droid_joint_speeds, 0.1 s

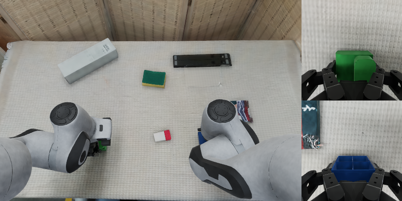R joints 7 11 -4 -151 -23 159 67, 416 -230 33, -1 -16 -99, -100 -6 2, 60. L joints 15 11 -18 -153 7 163 33, 408 208 28, -1 -3 -100, -100 -4 1, 59. Camera 234 -12 857, 39 2 -92, 1 -100 -2

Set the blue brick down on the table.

[-0.01, 0.01, 0.01, 0.00, -0.01, 0.01, 0.01, 0.76, -0.04, 0.01, 0.03, 0.01, -0.01, 0.01, 0.00, 0.77]
